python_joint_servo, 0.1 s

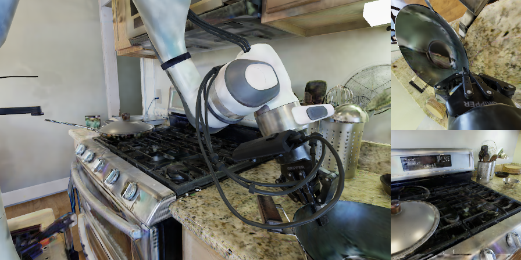R joints 17 22 -45 -131 -22 160 6, 501 -327 52, 5 -45 -89, 21 88 -43, 4. Camera 93 -455 297, 62 75 -21, 77 -64 0
arm.servo_j([0.290, 0.389, -0.794, -2.281, -0.377, 2.799, 0.103])
arm.gripper.move(0.004)

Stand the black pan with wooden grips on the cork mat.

arm.servo_j([0.247, 0.422, -0.756, -2.256, -0.337, 2.851, 0.094])
arm.gripper.move(0.000)
